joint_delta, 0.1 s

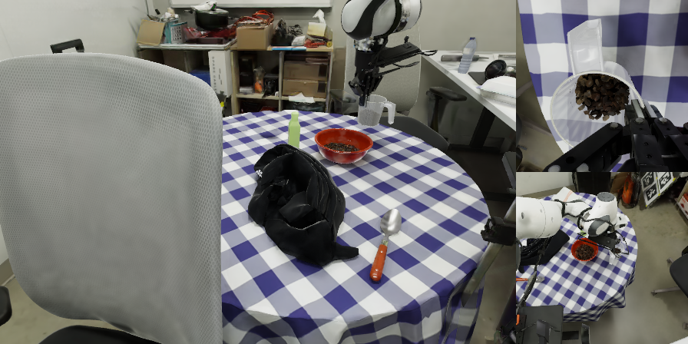R joints -38 65 -14 -67 9 133 -16, 505 -571 120, -5 -9 -99, 55 83 -10, 3. Camera 401 402 439, 37 -77 -52, -90 -43 -1

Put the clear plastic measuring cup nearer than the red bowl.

R507468496452500509493497
